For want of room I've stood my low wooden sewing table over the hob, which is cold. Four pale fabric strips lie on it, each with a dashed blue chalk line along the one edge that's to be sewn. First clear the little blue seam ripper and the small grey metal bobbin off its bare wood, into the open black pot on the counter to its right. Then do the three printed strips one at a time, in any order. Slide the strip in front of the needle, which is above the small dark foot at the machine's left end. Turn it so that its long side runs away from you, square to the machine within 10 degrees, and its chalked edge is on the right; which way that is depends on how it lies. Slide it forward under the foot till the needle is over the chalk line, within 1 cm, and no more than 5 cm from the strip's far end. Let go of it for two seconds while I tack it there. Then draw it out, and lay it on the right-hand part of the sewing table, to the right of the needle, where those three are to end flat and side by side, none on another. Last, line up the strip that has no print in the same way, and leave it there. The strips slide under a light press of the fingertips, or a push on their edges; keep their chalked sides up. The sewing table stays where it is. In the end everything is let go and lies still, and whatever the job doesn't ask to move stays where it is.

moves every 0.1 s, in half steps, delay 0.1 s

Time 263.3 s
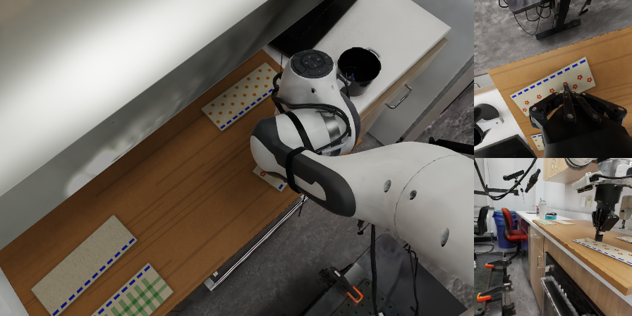C568 R527712338499600496409498458000e565590242

R508488515507498498500
R508488515507498498500
R508488515507498498500
R507490511507498498500
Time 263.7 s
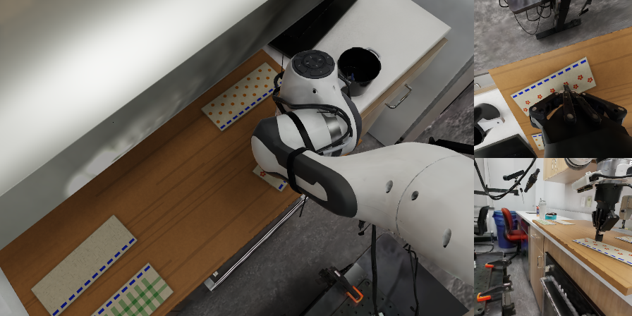C568 R528712338499600497409498458000e566590242

R505494507
R502496504
R500500500
hold
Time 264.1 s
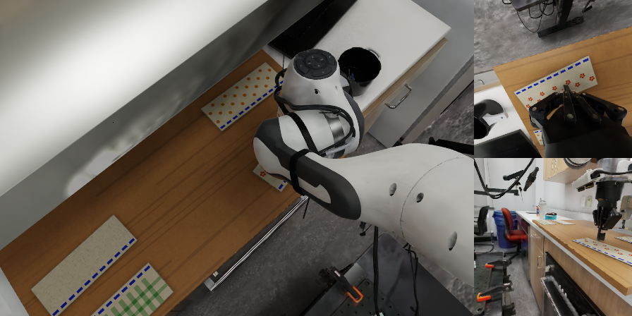C568 R529710340500600499410500457000e566589241

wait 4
R497510500
R497522500
R497540500
R499554502
R496560505497502497500
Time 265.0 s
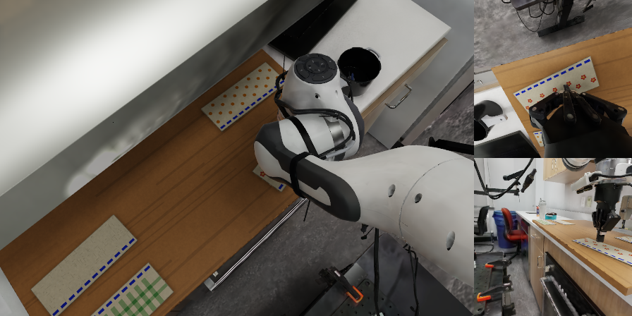C568 R529713339500600500410500456000e566590241

R495560506
R492548506
R492546506
R493546505
R493544505
R489542501
R484540497
R469538484
R455538473
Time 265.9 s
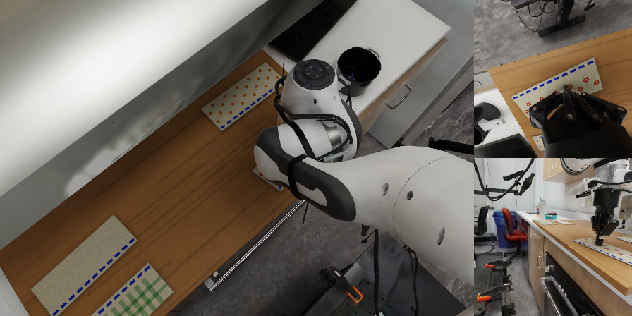C568 R529715339500600500410500456000e566590242

R436538454
R427538438496500499500
R418534426496496499500
R418538418494494498500
